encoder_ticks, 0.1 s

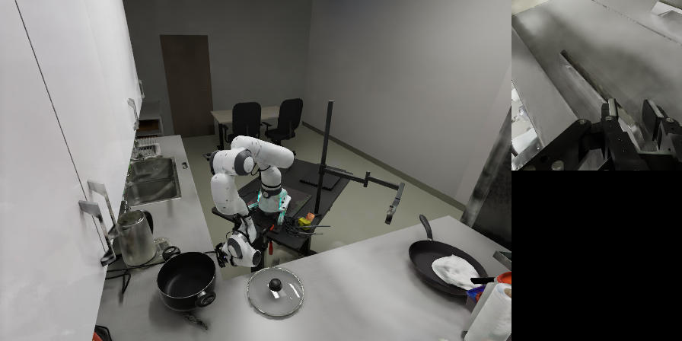R joints -6 63 11 -122 -90 106 123, 354 -149 -80, -4 -89 -44, 48 37 -79, 30. Camera 1088 642 967, -74 -51 -45, -57 82 0
1981,2767,2173,663,1027,3257,3445,30

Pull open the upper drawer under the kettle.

1982,2768,2174,664,1027,3252,3449,0
